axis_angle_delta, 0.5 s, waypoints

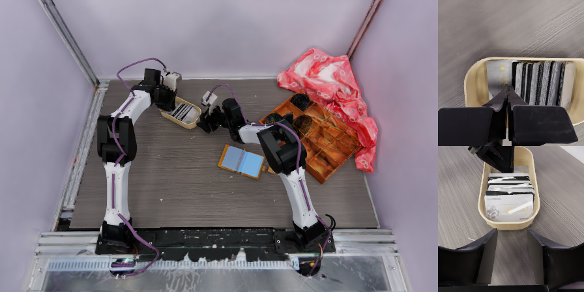R 490 55 43, 49 82 -30, 86 -52 -1, 49. L 565 182 30, 50 -39 -78, -52 -85 9, 0. Camera -158 -29 966, 49 1 -87, -1 -100 -2

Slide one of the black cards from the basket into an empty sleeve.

right gripper: 5.0
left position: -0.7 -1.0 1.1; rotation: 0.34 0.16 -0.93 0.3
